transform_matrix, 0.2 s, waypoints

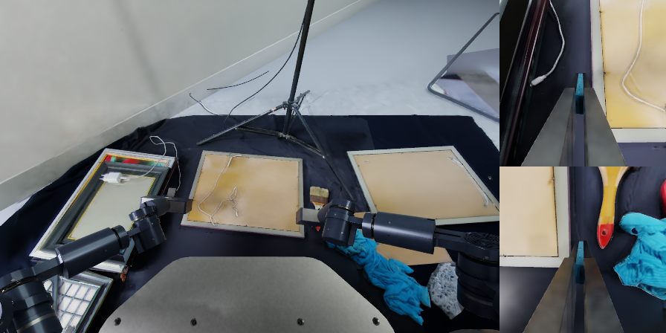R 515 -247 54, 24 2 -97, -10 -99 -5, 0. L 616 280 60, 58 -5 -82, -10 -99 -1, 0. Base. Camera 152 -1 921, 59 -1 -81, 0 -100 1
right matrix: 0.966 -0.100 0.239 0.515 -0.109 -0.994 0.024 -0.247 0.235 -0.049 -0.971 0.054; gripper: 0.000
left matrix: 0.810 -0.103 0.577 0.616 -0.089 -0.995 -0.053 0.280 0.579 -0.008 -0.815 0.060; gripper: 0.000
base: 0.000 0.000 0.000

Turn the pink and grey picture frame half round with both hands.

right matrix: 0.966 -0.100 0.239 0.515 -0.109 -0.994 0.024 -0.247 0.235 -0.049 -0.971 0.052
left matrix: 0.810 -0.105 0.578 0.615 -0.091 -0.994 -0.053 0.280 0.580 -0.010 -0.815 0.057
